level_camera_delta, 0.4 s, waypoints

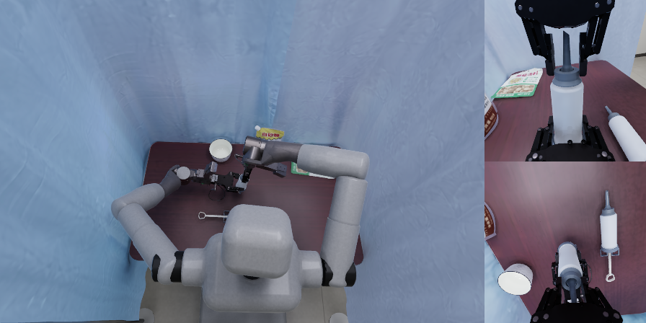R 35 1073 522, -11 99 7, -24 5 -97, 30. L 23 1168 530, 98 14 -11, -12 7 -99, 43. Camera 1285, 2 88 48, 100 -2 0

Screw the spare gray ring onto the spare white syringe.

R500501501497534503495 L500500500500500500457
